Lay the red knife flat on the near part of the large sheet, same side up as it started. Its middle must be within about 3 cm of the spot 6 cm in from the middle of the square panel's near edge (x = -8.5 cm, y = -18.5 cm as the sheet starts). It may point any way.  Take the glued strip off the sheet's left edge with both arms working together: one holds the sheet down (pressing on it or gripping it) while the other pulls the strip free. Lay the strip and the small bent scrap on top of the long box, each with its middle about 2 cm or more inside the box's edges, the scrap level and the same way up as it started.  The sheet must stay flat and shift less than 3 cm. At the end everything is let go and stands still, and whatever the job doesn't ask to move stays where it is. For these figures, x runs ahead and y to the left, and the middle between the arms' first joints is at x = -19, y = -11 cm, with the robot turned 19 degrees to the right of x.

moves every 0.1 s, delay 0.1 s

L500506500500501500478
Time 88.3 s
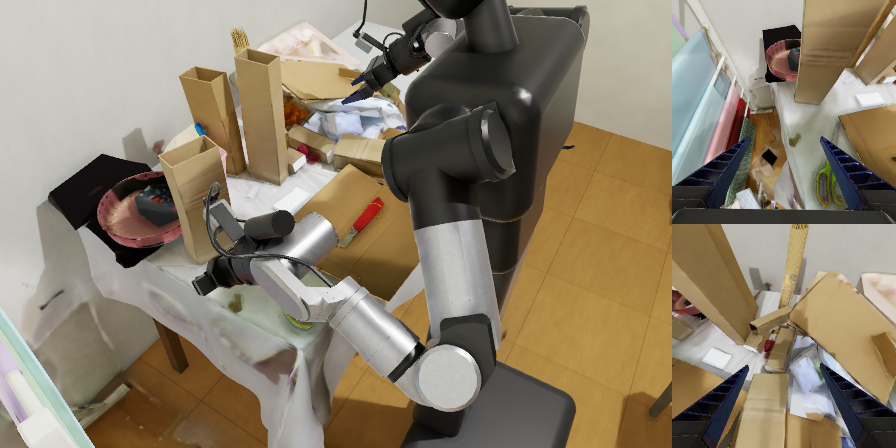C544 R506684565422559519526504596104e620654533 L445685417445562556571500570104e536654343

L501512500500502500478
L502516499500502499487
L502517499500503499500
L502517499
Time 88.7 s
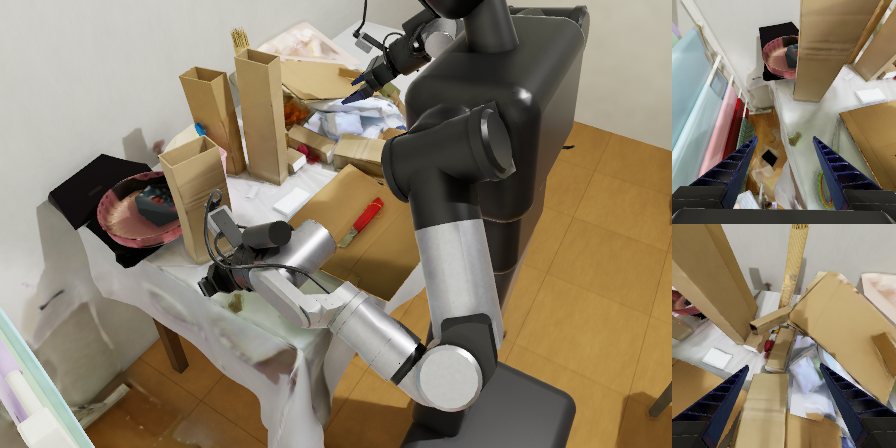C544 R506684565422559519526504596104e620654533 L446690418446562558574501568083e536654343

L502517498499502499500
L502516499499503499500
L501513499
L501513499500502499476
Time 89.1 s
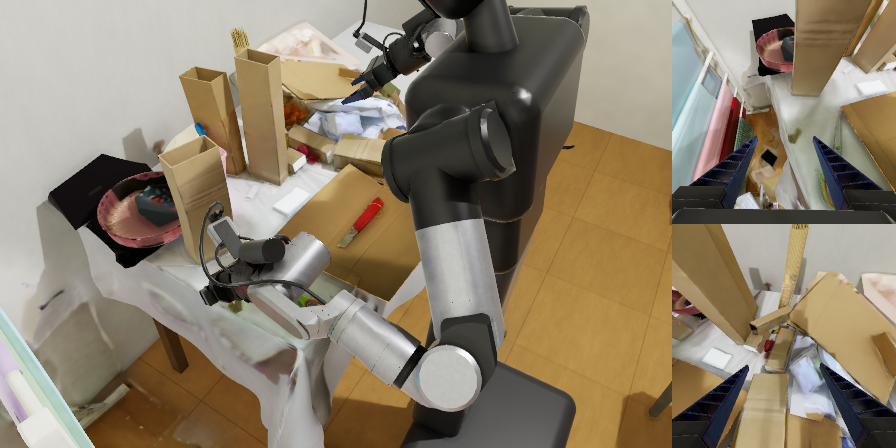C544 R506684565422559519526504596104e620654533 L446695417449562559576501565083e537654343

L501514499500502499476
L501516498499502499487
L502516499500503500500
L501516500500503500500
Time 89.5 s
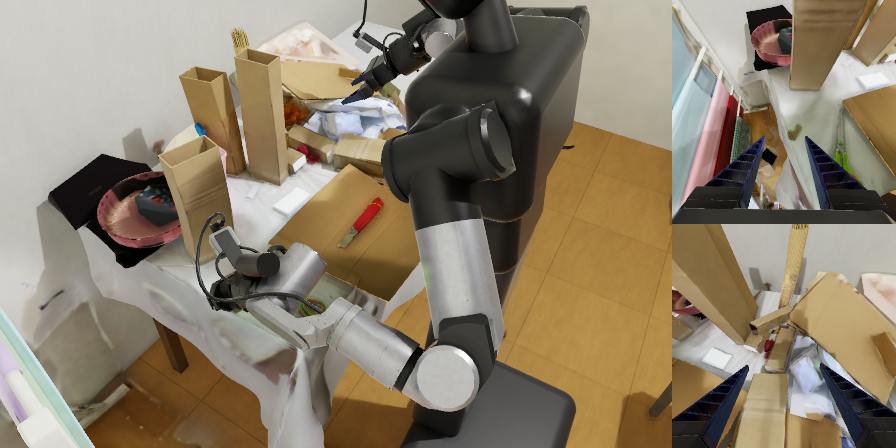C544 R506684565422559519526504596104e620654533 L447701417451563561578500562059e537655343

L502517498
L501515499500502499500
L501512500
L500511499499502500477
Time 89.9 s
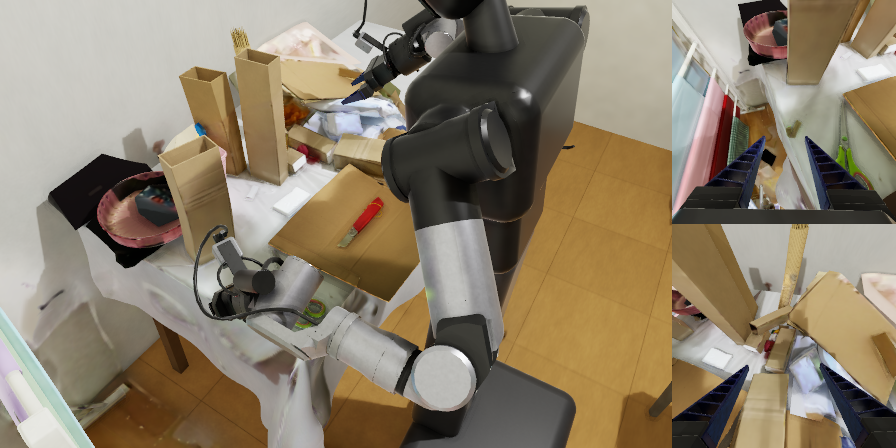C544 R506684565422559519526504596104e620654533 L447707417454563562580500560059e537655343

L501511501500503500477
L501510500500502499487
L500510499
L500508500500501500500
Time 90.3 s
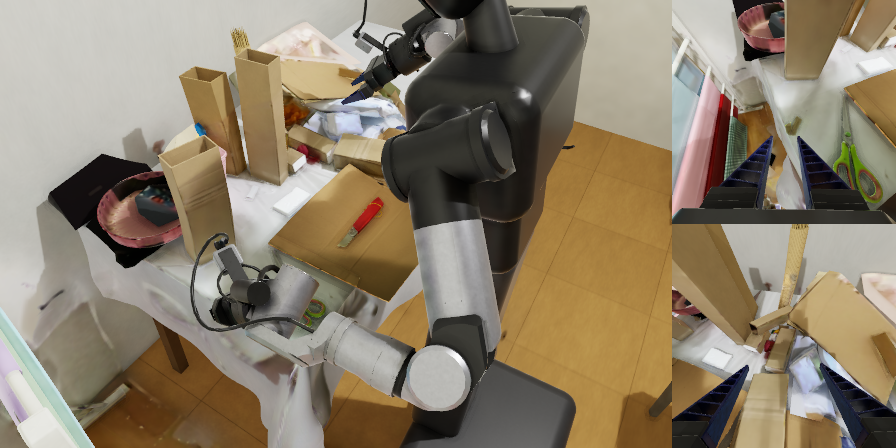C544 R506684565422559519526504596104e620654533 L447711417456564563582500557037e536655344

L501507500500502500500
L500507500
L500506500
L500506501
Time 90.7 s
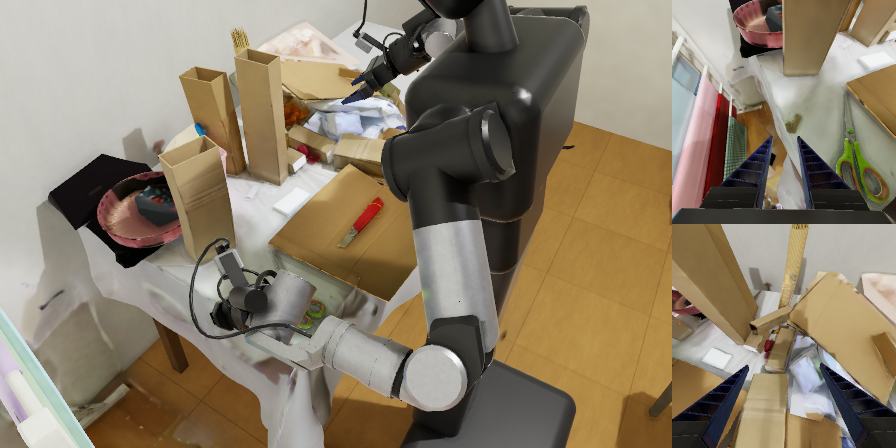C544 R506684565422559519526504596104e620654533 L448714417457564564583500556037e535655344

L500505501500501500500
L500505500
L500505500
L501506500500501500500
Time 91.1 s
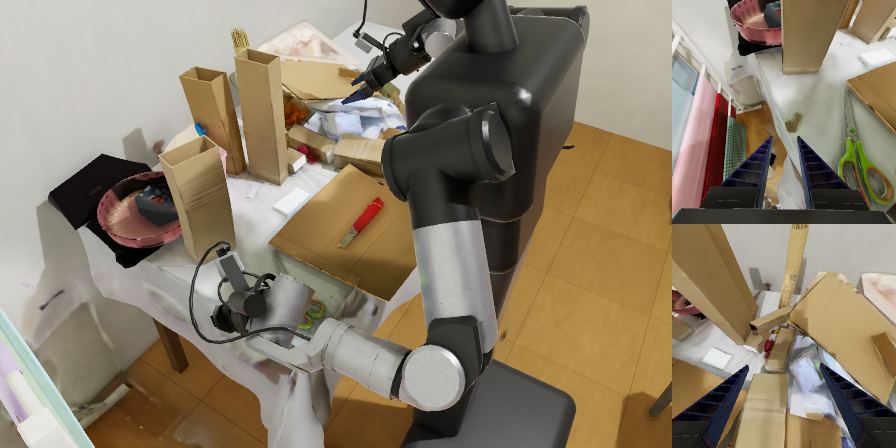C544 R506684565422559519526504596104e620654533 L448716417458564564583500555037e535656344

L501505500
L500505500500501500500
L500505500
L500505500500501499500
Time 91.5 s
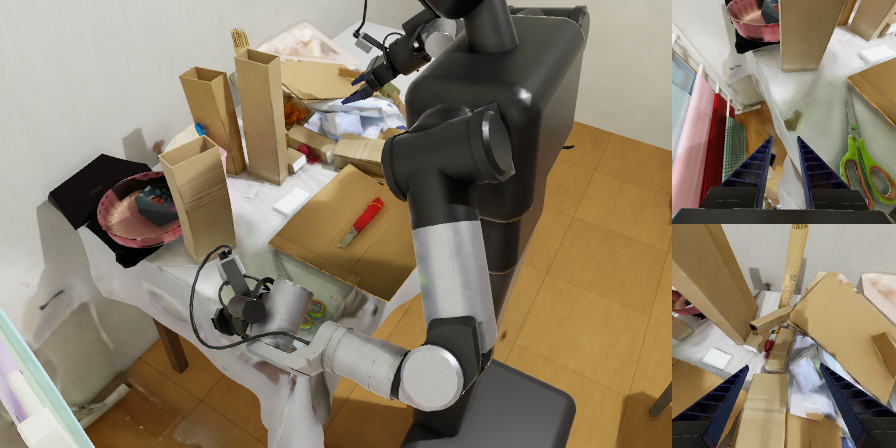C544 R506684565422559519526504596104e620654533 L448718417458564565584500554037e534656344

L500505500
L500504500
L501502500
hold
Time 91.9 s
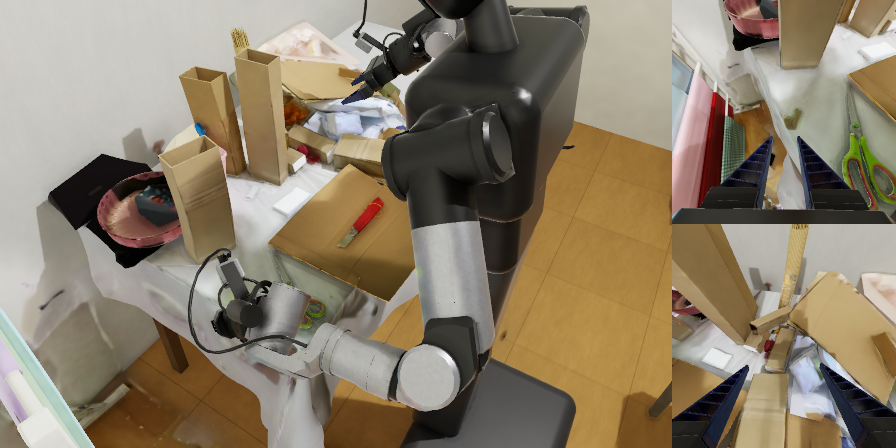C544 R506684565422559519526504596104e620654533 L448719416459564565585500553037e533656345

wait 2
L497504505
L495508509
L494510510
L494510509
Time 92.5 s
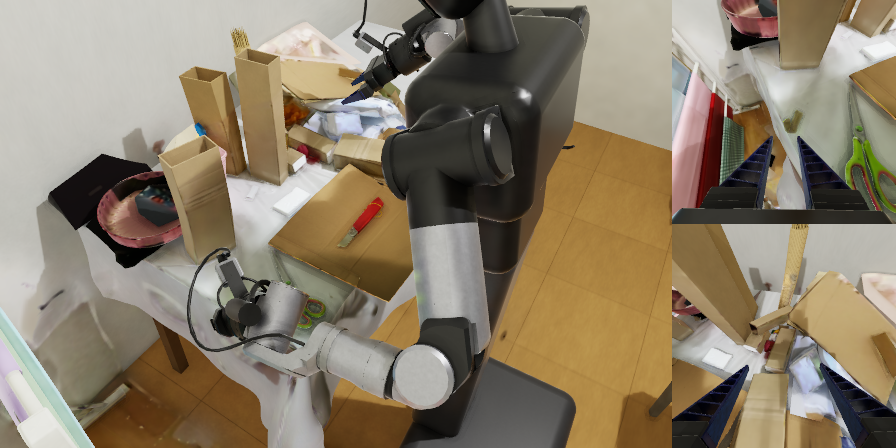C544 R506684565422559519526504596104e620654533 L447721419459564565585500553037e532658346

L494510509
L494510510
L494510510
L495508509
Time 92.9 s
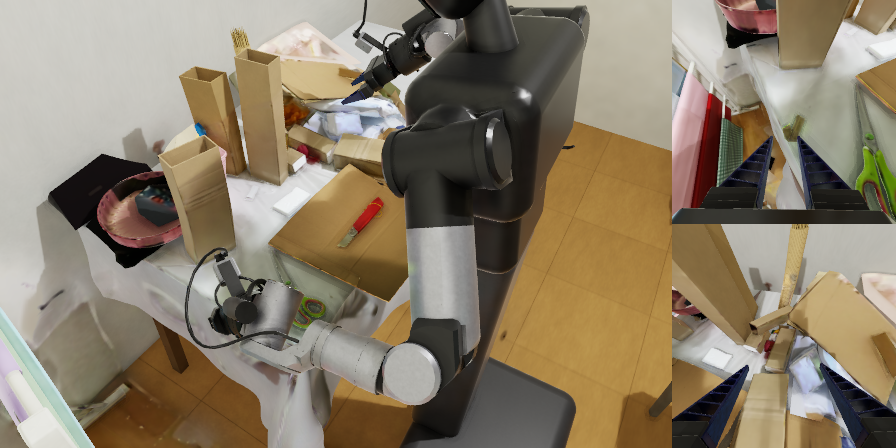C544 R506684565422559519526504596104e620654533 L445725423459564565585499553037e529661349

L496508507
L496508508
L496507506
L497504504
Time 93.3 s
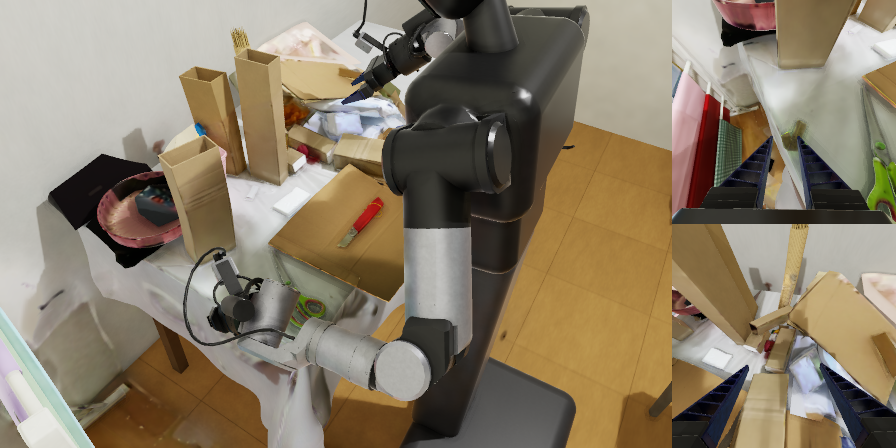C544 R506684565422559519526504596104e620654533 L443728426459564565585499553037e527663352

L498502501500501501463e495498498
L499501501500501501463e496497497
L500502499499500500477
L500501499499500499487
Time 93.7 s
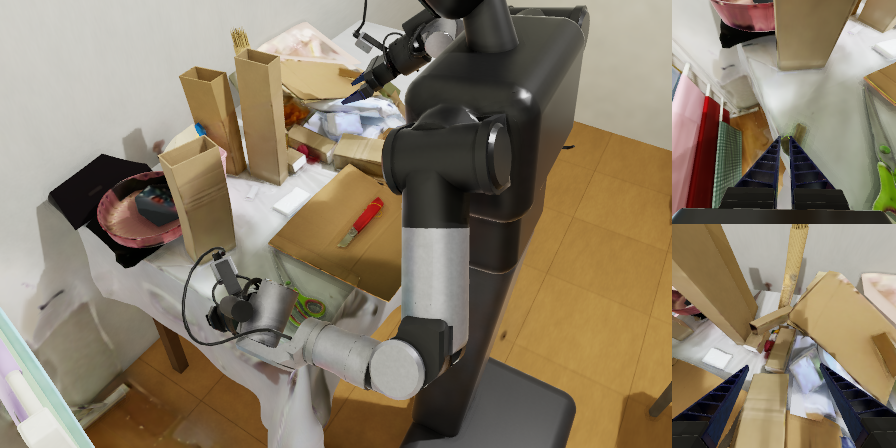C544 R506684565422559519526504596104e620654533 L442729427459564566585500553015e526663352

L501501499499500500487
L501501499500500500487
L501497500
L500493499
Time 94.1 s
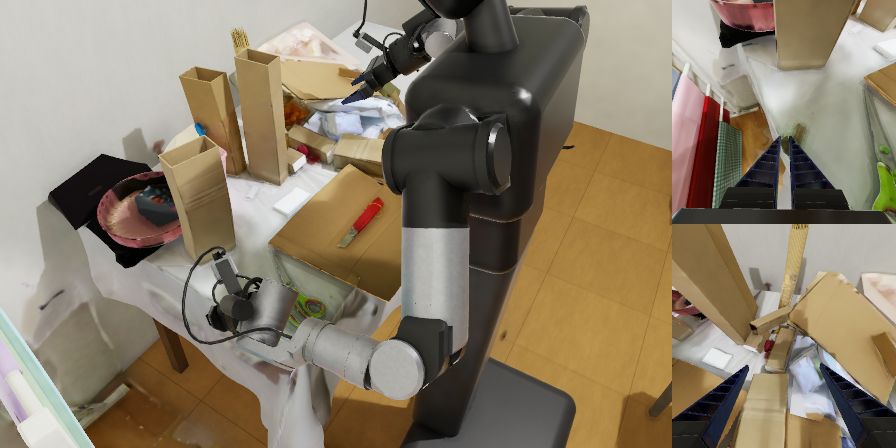C544 R506684565422559519526504596104e620654533 L442729427459564565585500553014e526663352

L501488501
L503486503
L504485504
L504485504
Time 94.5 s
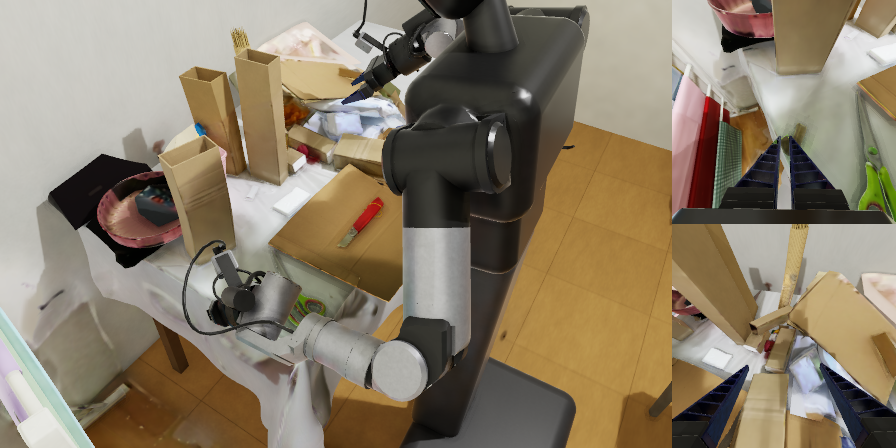C544 R506684565422559519526504596104e620654533 L443725427460564565585499553014e527662351

L504485504
L504486504
L502491502
L500496501
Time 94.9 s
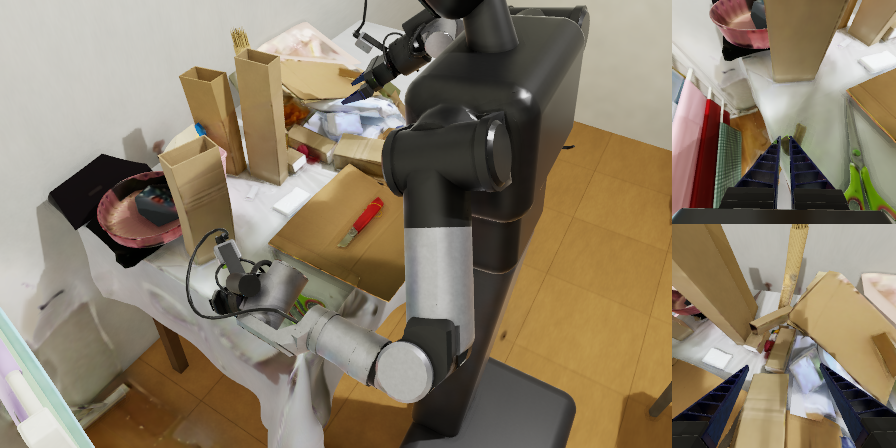C544 R506684565422559519526504596104e620654533 L445720429460564565585499553014e528661350

hold
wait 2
L502497505
L505496510500501500490
L508495514500502500490
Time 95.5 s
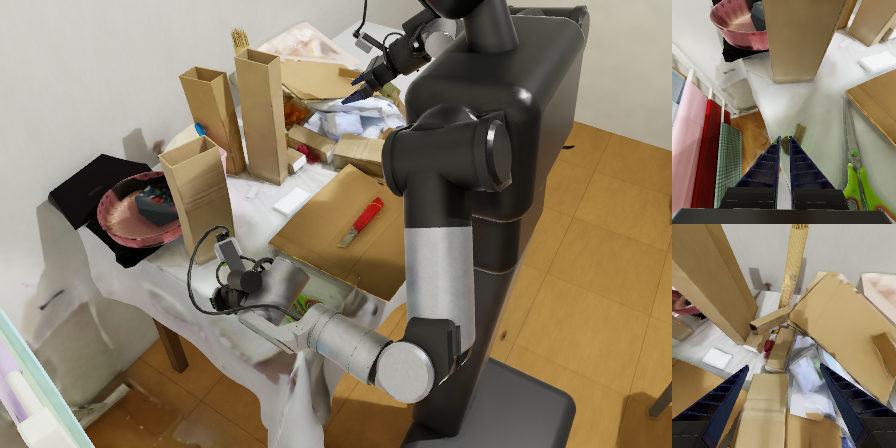C544 R506684565422559519526504596104e620654533 L445719430460564565585500553014e528662351

L508496514500502500490
L508495515500502500490
L507495514500502500490
L507495515501502500490
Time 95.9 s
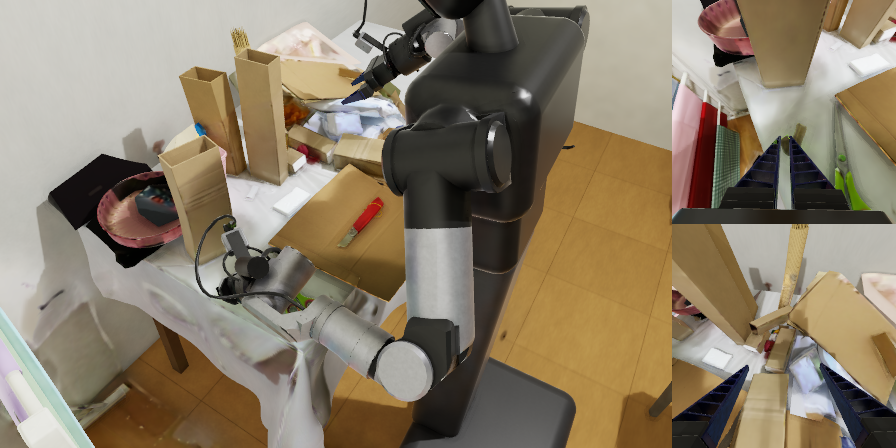C544 R506684565422559519526504596104e620654533 L448717435461565566586500551014e528663352

L507496513501502500490
L507496513
L507496514500502500490
L508495515
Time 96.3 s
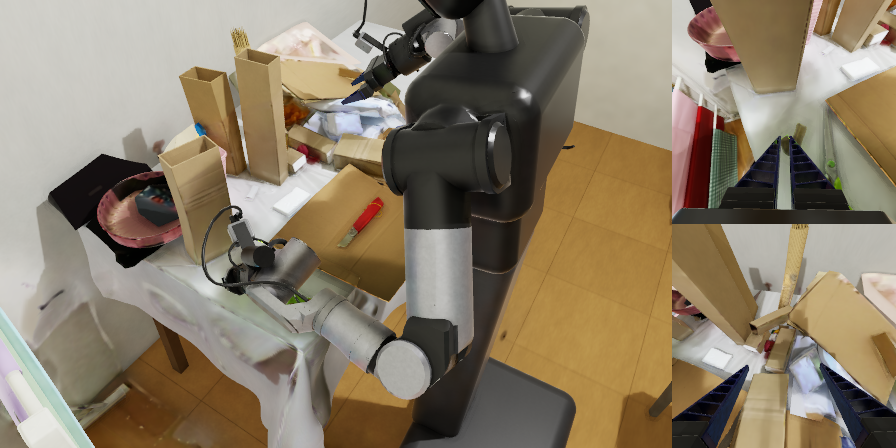C544 R506684565422559519526504596104e620654533 L451716439463565567587500549014e529664354

L507495515500502500490
L508496515
L507495515501502501490
L508495514
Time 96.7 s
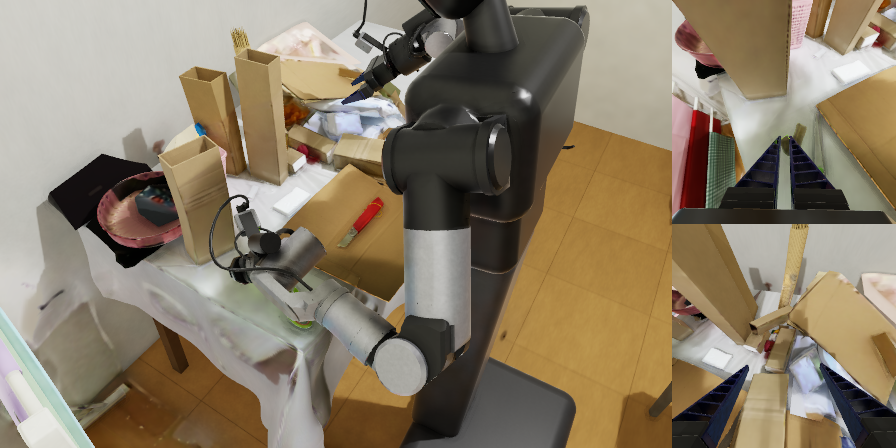C544 R506684565422559519526504596104e620654533 L454715445464565567588500547014e528666356

L507496513500502500490
L507496514
L506496515501502500490
L508496516
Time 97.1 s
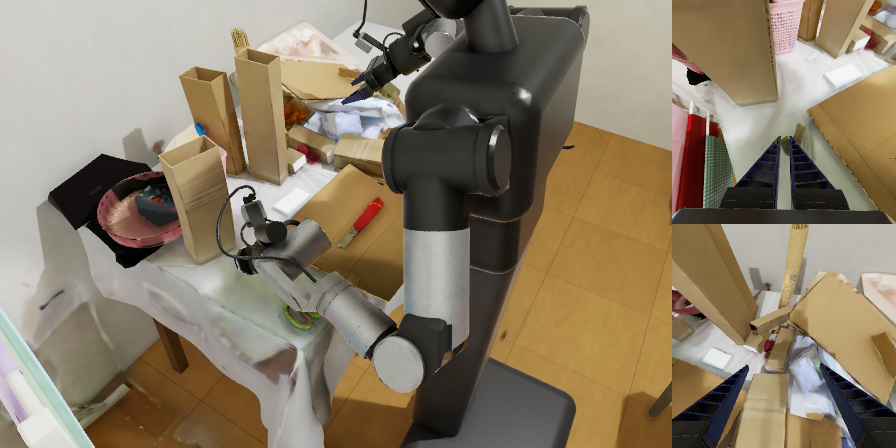C544 R506684565422559519526504596104e620654533 L457713450465565568589500545014e528668359

L507497515500502500490
L507496515500503500490
L507496514
L507497515
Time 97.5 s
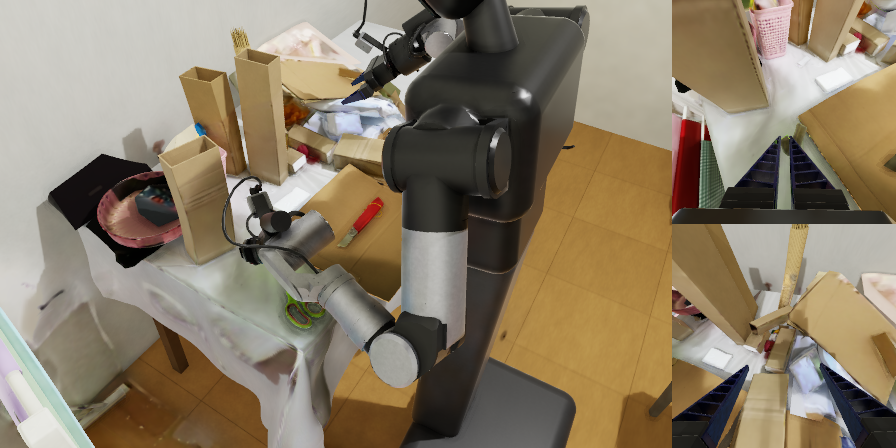C544 R506684565422559519526504596104e620654533 L459712455467565569590500543014e528669362

L508497515501502500490
L505497510
L504498510500502500490
L505498513
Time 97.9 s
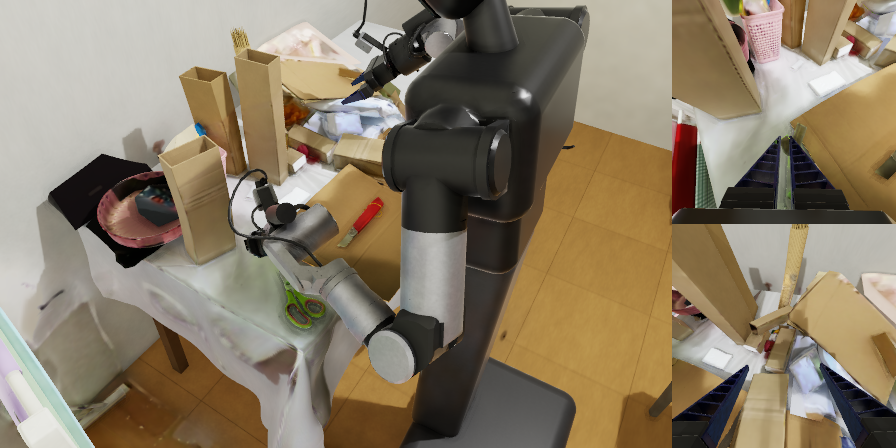C544 R506684565422559519526504596104e620654533 L462712459468564570591500541014e527671364

L507497515500502500490
L507497515501503500490
L506497516
L506498515500502500490
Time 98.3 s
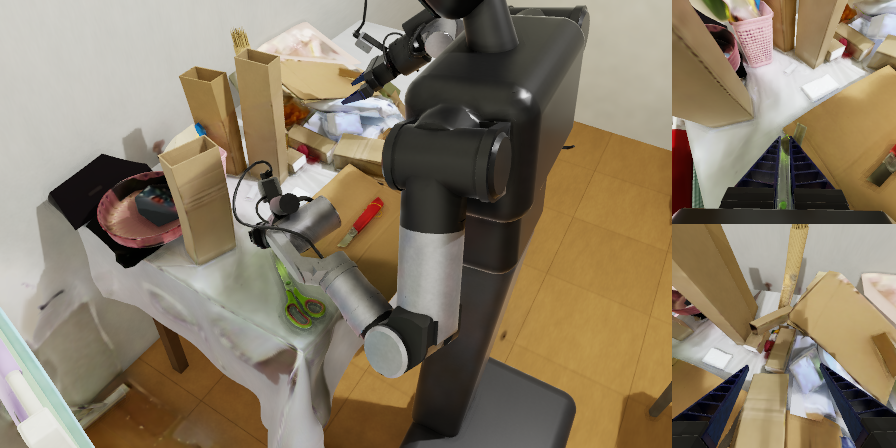C544 R506684565422559519526504596104e620654533 L464711465470564571592500539014e526672367

L507499515500503500490
L505499511
L505500510
L505499512500502500490
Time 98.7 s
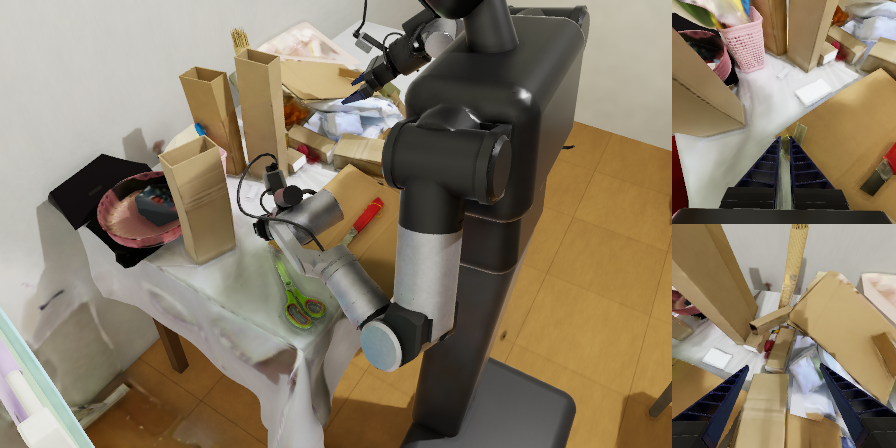C544 R506684565422559519526504596104e620654533 L466710470472564571593500536014e525674371

L506499515
L506499515500502500490
L507500515500502499490e491501506
L506499515500502500490e489500505
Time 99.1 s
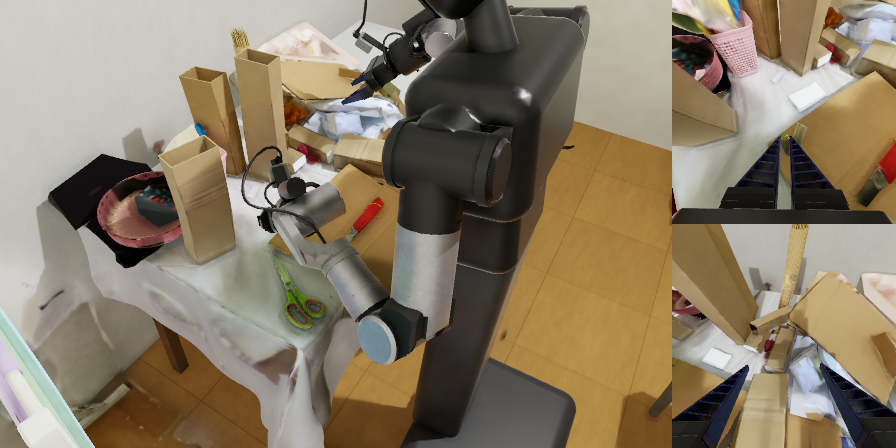C544 R506684565422559519526504596104e620654533 L468710475474564572594500534014e524675374

L505499514500503500490
L505499513
L505500513500502500490
L507500514
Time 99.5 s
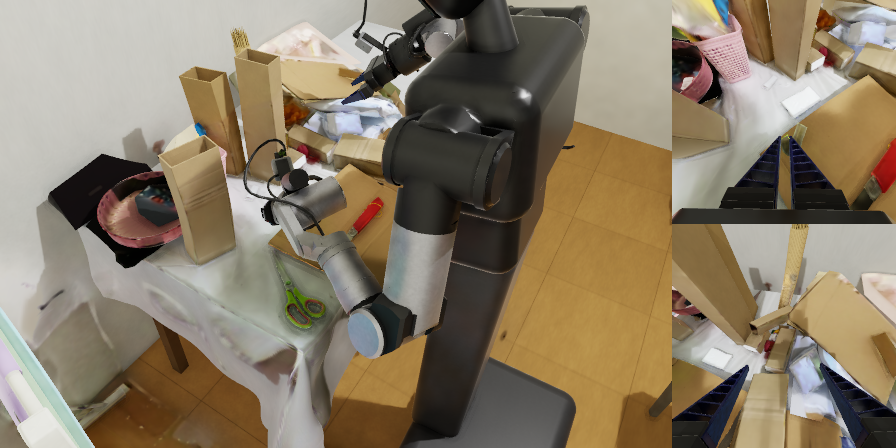C544 R506684565422559519526504596104e620654533 L470709480476564573595500531014e521675377

L507499515500502500490
L506499515e489499506
L505500514500502500490e487498505
L506500514500503501490
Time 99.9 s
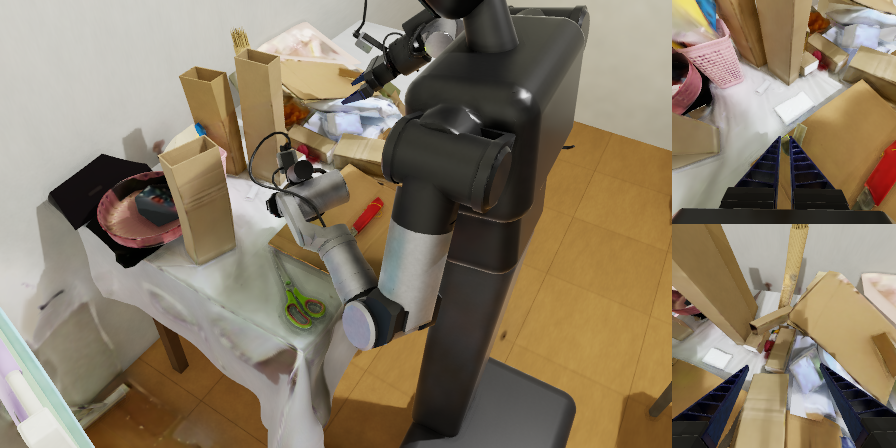C544 R506684565422559519526504596104e620654533 L473709486478564573596500529014e519675380

L506499515500503500490
L506499514
L506499513500502500490
L507500513e489498505
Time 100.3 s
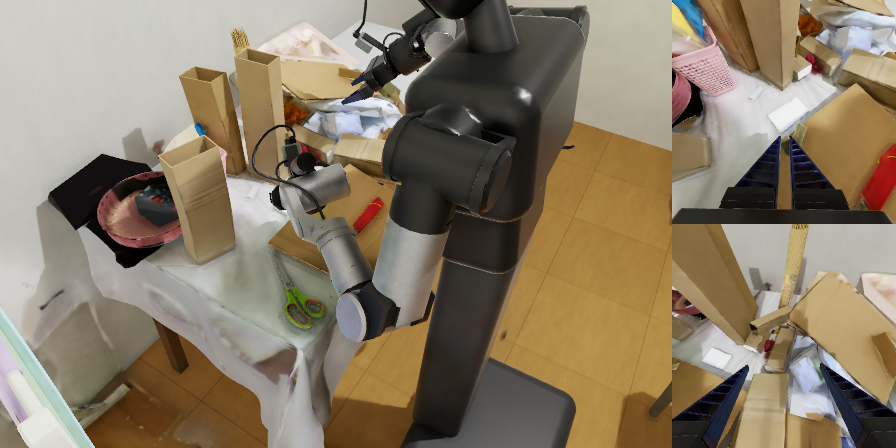C544 R506684565422559519526504596104e620654533 L475709491480564574597500526014e517676384

L507500514500502500490e486497505
L507500514500503500490
L506499514500503500490
L507499514
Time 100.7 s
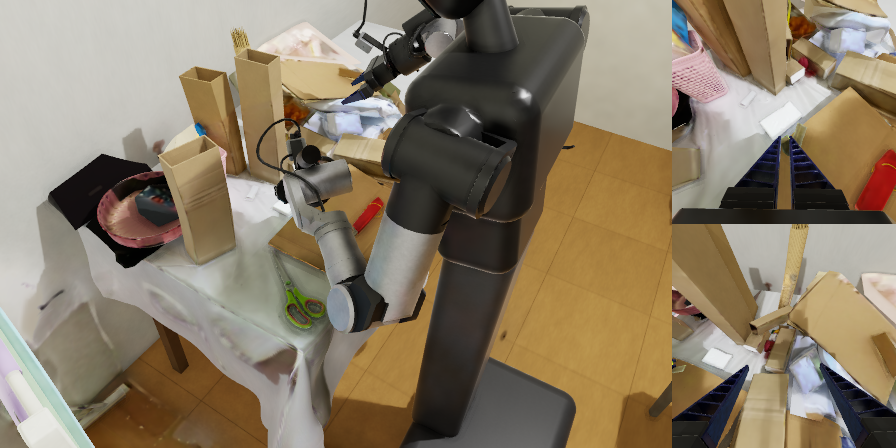C544 R506684565422559519526504596104e620654533 L477709497482564575597500523014e513675386

L507499514500502500490
L507500513e489497506
L507500512500502500490e487496505
L507500512500503501490
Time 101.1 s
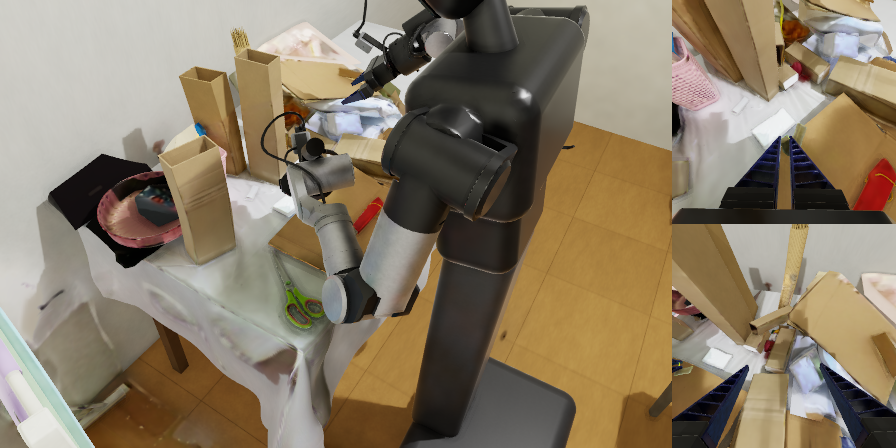C544 R506684565422559519526504596104e620654533 L480708502484564575598499521014e511675390

L508499513500503500490
L508499514
L509499513500502500490
L509500513500502500490e488495507
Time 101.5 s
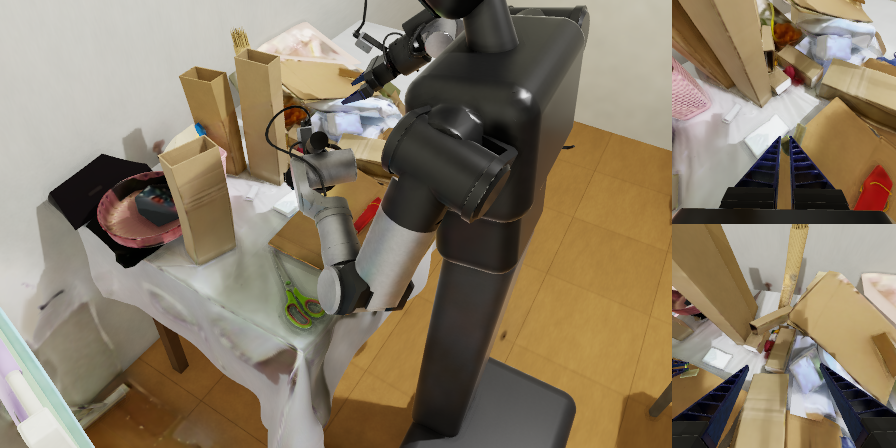C544 R506684565422559519526504596104e620654533 L483708507486564576598500518014e509674393

L508500513500503500490e484494507
L506499511500503501490
L507499511
L509499512500502500490
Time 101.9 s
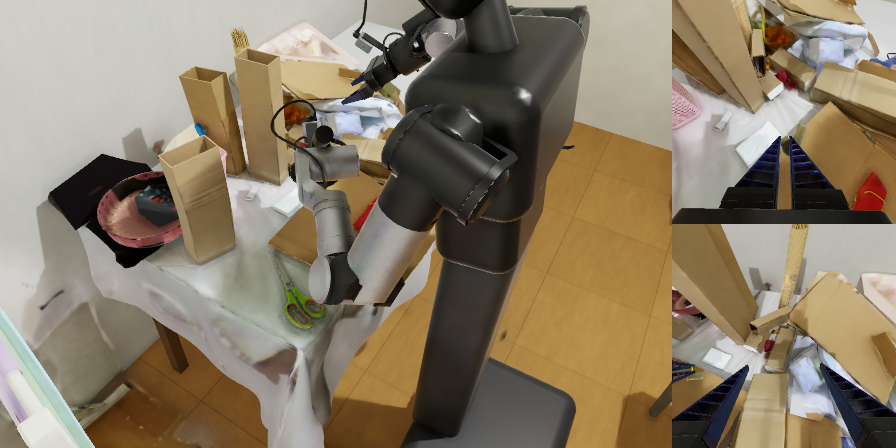C544 R506684565422559519526504596104e620654533 L486708511488564576599500515014e505673397

L510500512499503500490e489495509
L510500512499503500490e487494509
L509499513500503501490
L509499513
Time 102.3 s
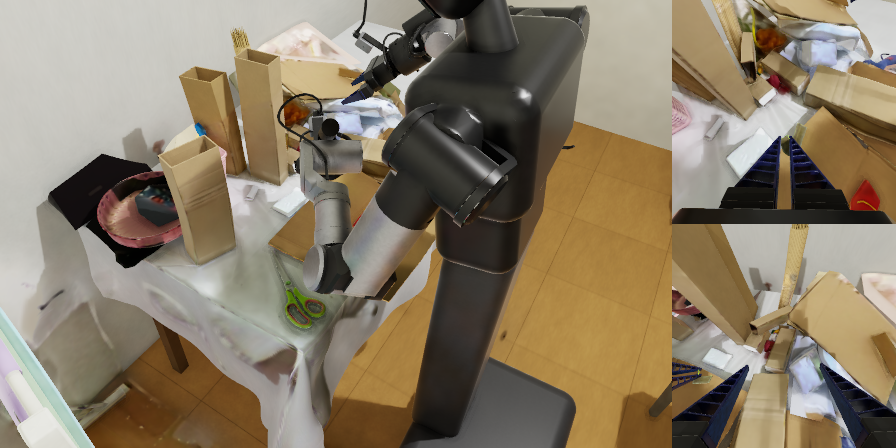C544 R506684565422559519526504596104e620654533 L490708516491565576599500512014e503672400

L509499513500502500490
L509500511500503500490e489494508
L509500510e487492507
L508500511500503501490
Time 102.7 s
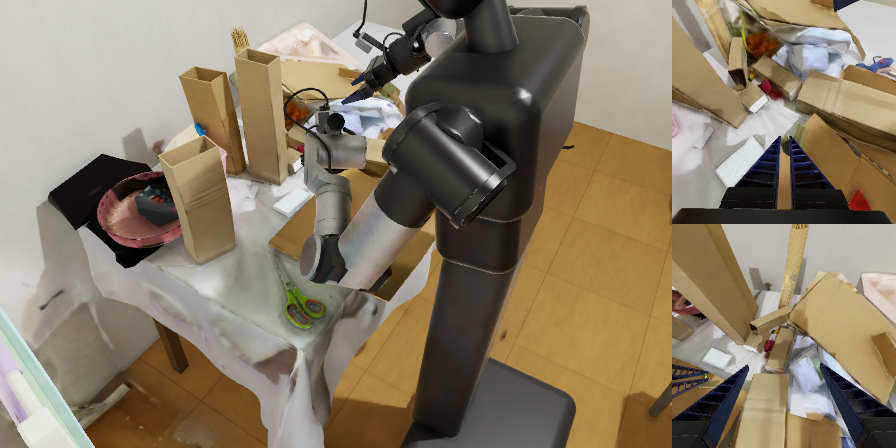C544 R506684565422559519526504596104e620654533 L493707521493564576600500509014e501670405

L510499512500503500490
L510499512
L511499512500502500490
L510500511500503500490e490492510
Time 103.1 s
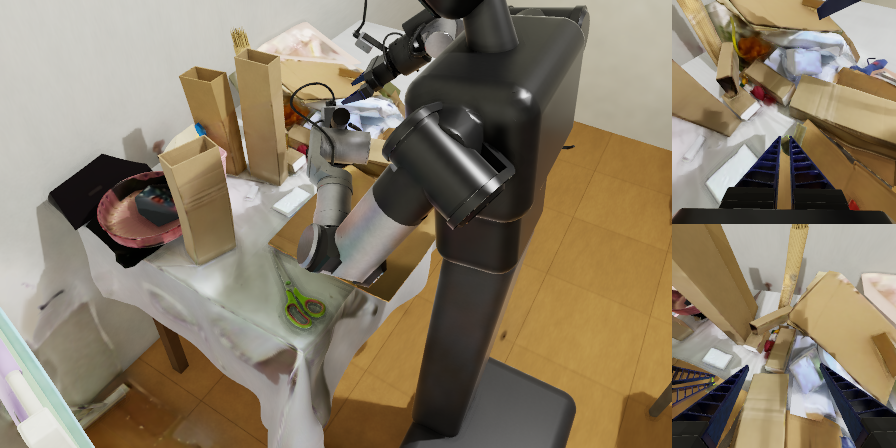C544 R506684565422559519526504596104e620654533 L497707525495564576600500506014e500669409

L509500511e487490510
L507500510500503501490
L509500511500503501490
L510499512500502500490
